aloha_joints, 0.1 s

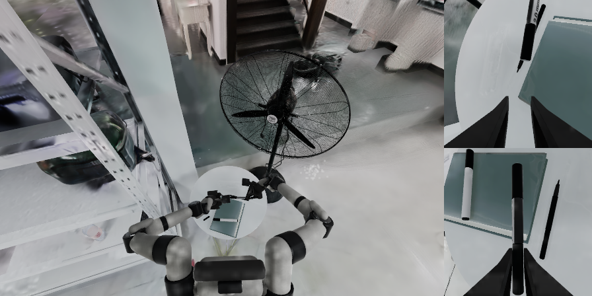R joints -48 48 -58 -87 25 20 -66, 440 -131 87, -18 60 -78, 96 -8 -28, 12. L joints -38 51 -66 -118 1 29 -15, 440 28 95, 47 -51 -72, -86 -9 -50, 24. Camera -73 2 1182, 64 1 -77, -3 -100 -3
[-0.661, 0.897, -1.155, -2.064, 0.014, 0.502, -0.257, 0.27, -0.835, 0.839, -1.012, -1.512, 0.434, 0.350, -1.151, 0.14]

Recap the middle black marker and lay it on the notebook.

[-0.584, 1.084, -1.106, -2.176, 0.312, 0.540, -0.195, 0.28, -0.822, 0.924, -1.133, -1.787, 0.461, 0.401, -0.841, 0.00]
